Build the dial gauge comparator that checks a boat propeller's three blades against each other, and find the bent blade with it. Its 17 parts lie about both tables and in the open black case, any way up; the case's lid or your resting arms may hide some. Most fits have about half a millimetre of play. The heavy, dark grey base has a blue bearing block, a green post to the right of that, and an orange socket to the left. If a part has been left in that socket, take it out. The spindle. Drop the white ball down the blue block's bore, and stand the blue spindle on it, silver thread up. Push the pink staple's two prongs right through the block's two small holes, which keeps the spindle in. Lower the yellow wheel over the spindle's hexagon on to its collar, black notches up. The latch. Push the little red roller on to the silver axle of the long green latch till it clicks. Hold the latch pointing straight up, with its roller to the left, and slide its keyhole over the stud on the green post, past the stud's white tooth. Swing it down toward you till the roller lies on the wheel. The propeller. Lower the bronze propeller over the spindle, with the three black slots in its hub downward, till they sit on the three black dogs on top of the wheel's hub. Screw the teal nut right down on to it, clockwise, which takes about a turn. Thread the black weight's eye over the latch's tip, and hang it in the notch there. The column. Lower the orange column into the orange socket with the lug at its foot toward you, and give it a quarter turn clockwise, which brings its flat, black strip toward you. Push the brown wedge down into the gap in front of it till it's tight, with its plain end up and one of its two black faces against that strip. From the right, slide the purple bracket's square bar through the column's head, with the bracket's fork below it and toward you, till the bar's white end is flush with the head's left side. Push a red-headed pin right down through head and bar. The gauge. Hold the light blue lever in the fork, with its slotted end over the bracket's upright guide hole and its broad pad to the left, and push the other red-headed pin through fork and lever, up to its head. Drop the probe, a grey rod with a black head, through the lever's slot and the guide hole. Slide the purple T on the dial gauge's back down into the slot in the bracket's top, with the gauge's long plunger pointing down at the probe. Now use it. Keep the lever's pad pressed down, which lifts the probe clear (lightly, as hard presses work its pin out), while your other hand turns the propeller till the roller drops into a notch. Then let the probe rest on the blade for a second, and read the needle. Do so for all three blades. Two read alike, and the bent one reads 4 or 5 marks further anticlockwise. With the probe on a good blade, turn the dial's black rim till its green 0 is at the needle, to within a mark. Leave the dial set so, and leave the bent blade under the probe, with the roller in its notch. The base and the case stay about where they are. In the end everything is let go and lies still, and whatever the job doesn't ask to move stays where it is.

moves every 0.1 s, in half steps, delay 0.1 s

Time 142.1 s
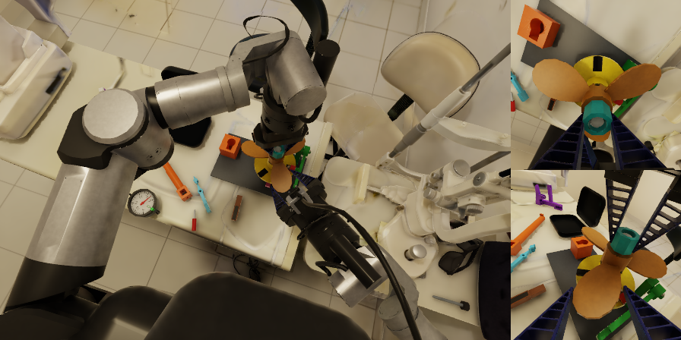C572 R516663299448534578575476561067e589637189 L513655313500600499599501516033e454586291

L500502500500590500490
L501502502500590500490
L501502502500592500490
L500502500500592500490
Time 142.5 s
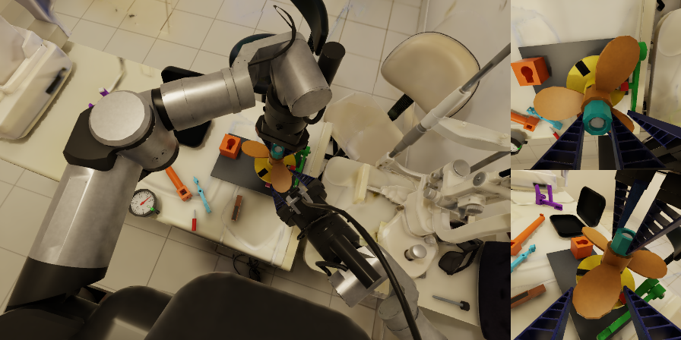C572 R516663299448534578575476561067e589637189 L513656313499600499588500452033e456586291

L500502500500592500490
L502500499500592500490
L502500499500590500490
L502504499499592498490
